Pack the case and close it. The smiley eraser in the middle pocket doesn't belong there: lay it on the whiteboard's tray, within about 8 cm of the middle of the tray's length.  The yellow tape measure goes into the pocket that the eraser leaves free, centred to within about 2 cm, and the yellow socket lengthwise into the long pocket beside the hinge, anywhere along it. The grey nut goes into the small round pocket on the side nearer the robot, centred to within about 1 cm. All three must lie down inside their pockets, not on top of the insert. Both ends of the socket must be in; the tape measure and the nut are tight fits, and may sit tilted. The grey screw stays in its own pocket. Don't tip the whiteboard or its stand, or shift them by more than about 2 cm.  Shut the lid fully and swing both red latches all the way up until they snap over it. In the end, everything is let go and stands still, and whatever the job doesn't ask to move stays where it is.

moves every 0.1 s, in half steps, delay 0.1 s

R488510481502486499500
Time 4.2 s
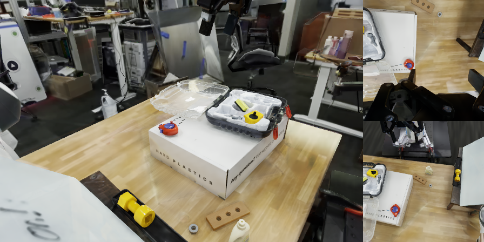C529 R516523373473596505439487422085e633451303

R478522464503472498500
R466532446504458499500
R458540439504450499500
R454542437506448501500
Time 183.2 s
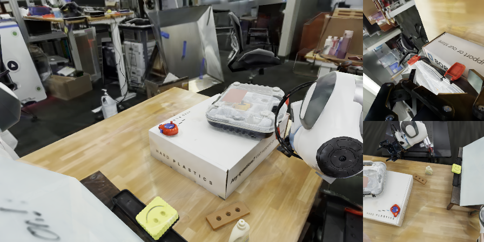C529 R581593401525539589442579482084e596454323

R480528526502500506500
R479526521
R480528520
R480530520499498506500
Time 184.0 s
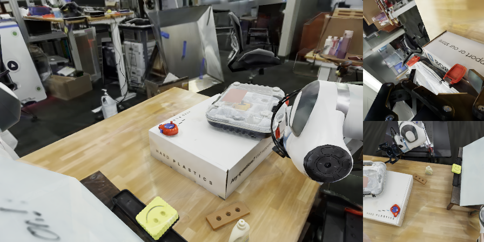C529 R580595405526536589441579485084e587457324

R481520512496496505500
R481520512496496505500
R482520509495496506500
R487516510496496505500
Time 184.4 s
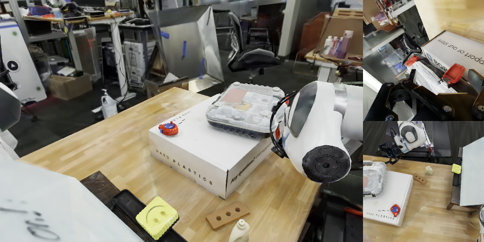C529 R579596405525537589441579484084e586458324

R492512506
R495506504
hold
hold
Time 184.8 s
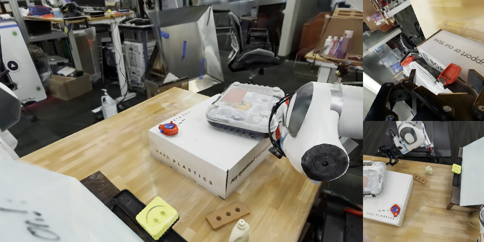C529 R578598406524538589440578483084e585458325

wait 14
R505504509
R507510520
R510516530
R512522536
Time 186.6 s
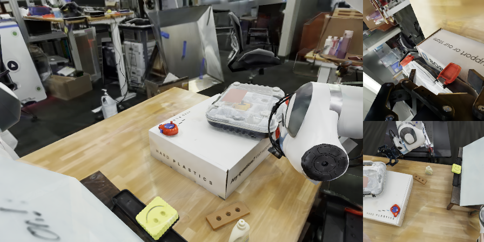C529 R578598407523538590439578482084e584459325

R510526540
R510528543
R509528541
R506526538
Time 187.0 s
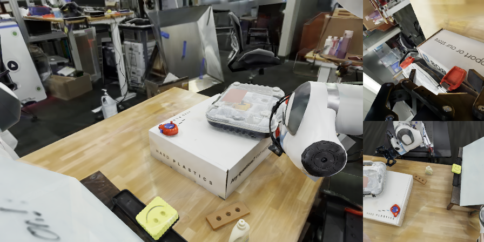C529 R580600412523538589439577482084e582460327

R505522529
R504518522
R505512516
R505508514
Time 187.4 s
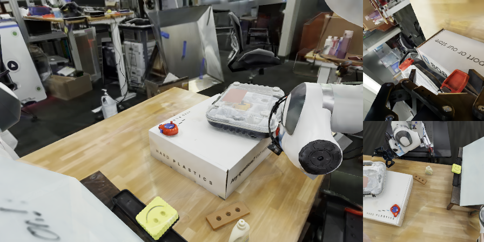C529 R581601414523538590439578482084e580461329

R507504512
R508502514
R512502509
R515502506500500497500
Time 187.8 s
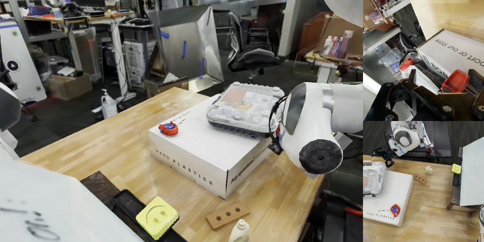C529 R581601414523538590440578482084e580461329

R515498503496494485500
R514494502492488470500
R511490501491482459500
R507486500490480455500
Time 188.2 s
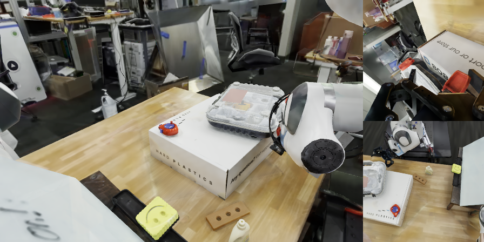C529 R582601415523538590448583478084e581461329

R503482498490478455500
R500480497492478453500
R499478496492478453500
R499476496493478455500
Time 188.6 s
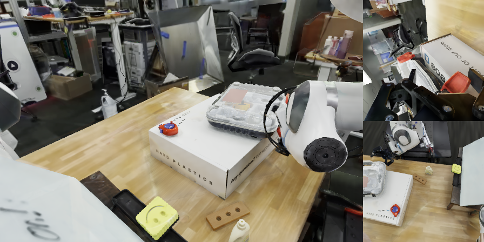C529 R582599415522538590469590469084e582460328

R499474496495478454500
R499474496496476455500
R498472497497476454500
R498472497499478456500
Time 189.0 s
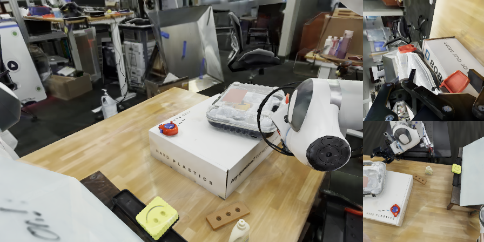C529 R581598414520538590493593463084e584459328

R496472495499478456500
R495470496499478456500
R495470496499478456500
R493470498500478457500
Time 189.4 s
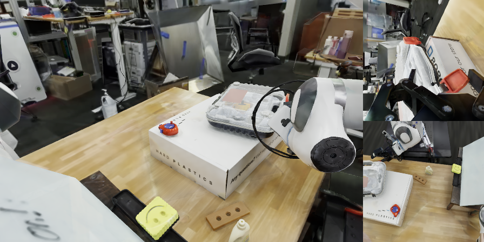C529 R580596413519536591516591461084e586458327

R492470496501480459500
R490470497501480459500
R490472497503480458500
R490472497503480458500
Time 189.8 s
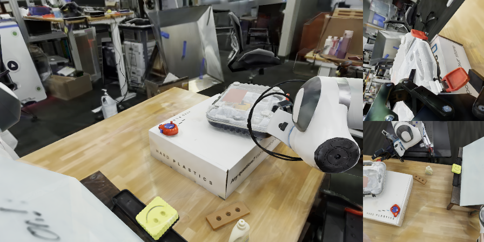C529 R579594412517534593537585462084e588457326

R489472499503480458500
R489472499504480459500
R492476499504486469500
R496480501504492482500
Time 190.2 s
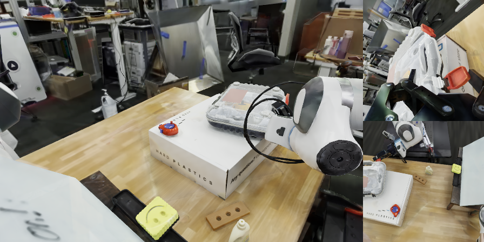C529 R577592412514532594555576466084e589457325

R498482501504496489500
R500484503505498494500
R502484503506498495500
R502484503505498496500
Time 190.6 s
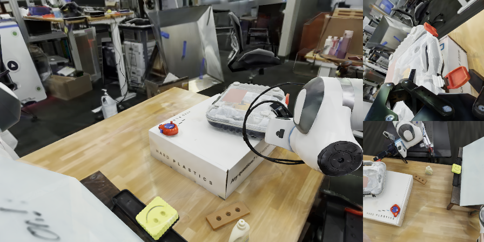C529 R577591412514531594558574467084e589456325

R501486502
R501490502
R500492503
R500496503
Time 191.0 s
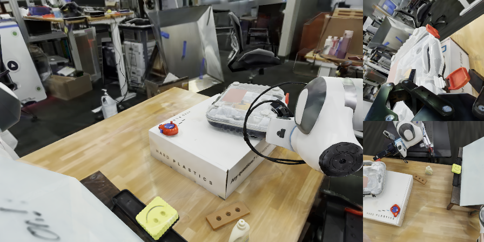C529 R577590412514529595559574468084e590456324

hold
hold
R499504498
R499504498
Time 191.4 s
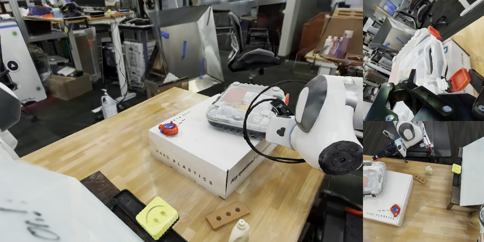C529 R577589412514529595559574468084e591456324

R500506500494498489500
R503506500489496479500
R501508502482498471500
R501510502480500467500
R500512503483502478500
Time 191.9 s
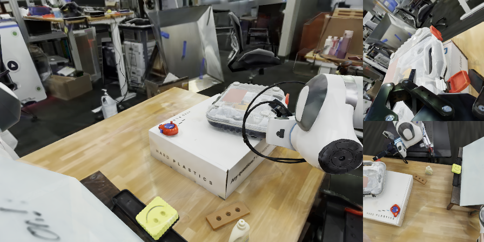C529 R577589412515531594569565468084e592455324

R500516503486506488500
R500520500488506494500
R502522499488508497500
R502520499485508494500
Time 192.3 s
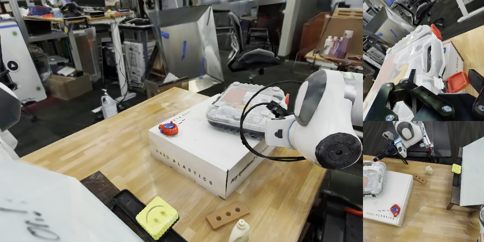C529 R577590412516533593573559466084e593455324

R503518500484508489500
R501512502483508485500
R498508501483506485500
R494506499482506483492
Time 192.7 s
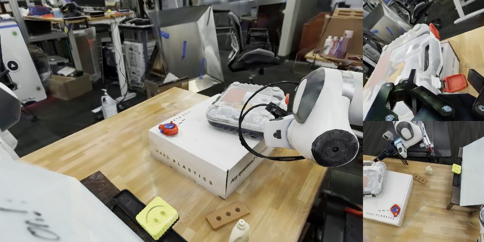C529 R577590411519536592577552464084e594454324

R493504498481506485492
R490504497482506486489
R493508498482506486495
R492508499483506488490
